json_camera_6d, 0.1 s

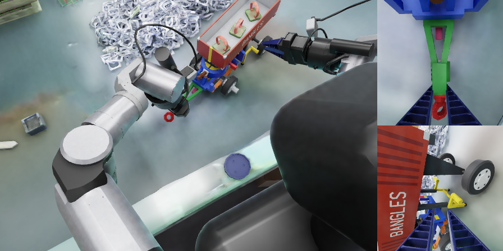R 253 -263 950, -68 -38 63, 51 37 78, 25. L -38 -56 932, 17 14 97, 76 60 -23, 22. Camera 918, 0 -35 -94
{"right": {"position": [0.253, -0.263, 0.950], "rotation": [0.527, -0.847, 0.064, 0.507, 0.374, 0.777], "gripper": 0.025}, "left": {"position": [-0.038, -0.056, 0.932], "rotation": [0.621, -0.784, 0.005, 0.764, 0.604, -0.225], "gripper": 0.022}}

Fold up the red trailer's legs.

{"right": {"position": [0.255, -0.255, 0.969], "rotation": [0.527, -0.848, 0.058, 0.505, 0.368, 0.781], "gripper": 0.025}, "left": {"position": [-0.038, -0.055, 0.934], "rotation": [0.620, -0.784, 0.007, 0.765, 0.603, -0.226], "gripper": 0.000}}
